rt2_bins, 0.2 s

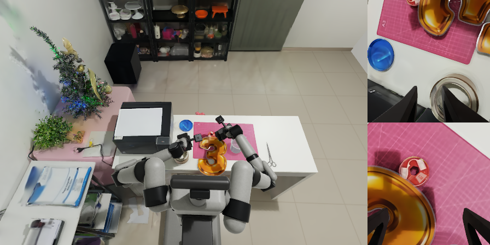R 501 -175 112, 42 26 -87, 58 -81 4, 79. L 383 41 179, 44 -30 -85, -89 -28 -36, 26. Camera -178 29 1232, 56 4 -83, 4 -100 -2

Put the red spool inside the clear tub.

0 133 138 120 129 134 114 29 128 128 128 128 128 128 182
